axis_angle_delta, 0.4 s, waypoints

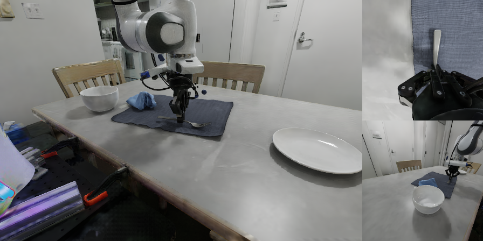R 467 -92 26, -1 2 -100, 97 25 0, 9. Camera 21 -431 299, 71 54 -45, 60 -80 -2

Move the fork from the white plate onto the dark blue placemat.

position: 0.6 -0.3 -1.0; rotation: -0.80 -0.58 0.14 1.1; gripper: 0.0
